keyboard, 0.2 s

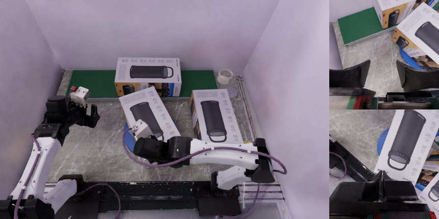R -32 757 307, -43 70 56, 70 -12 70, 5. L -298 756 468, 28 54 79, 94 0 -33, 85. Camera 956, 4 83 55, 100 -5 0

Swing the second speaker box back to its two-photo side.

R> a31 f9 w8 k6 q11 l9 x5
